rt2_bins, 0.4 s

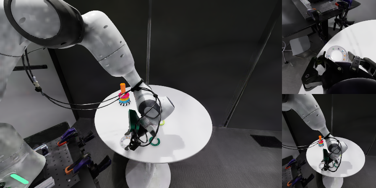R 399 -143 10, -55 39 -74, 58 82 1, 87. Camera 198 -488 544, 59 64 -49, 73 -68 0

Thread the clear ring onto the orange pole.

0 128 128 128 128 128 128 120
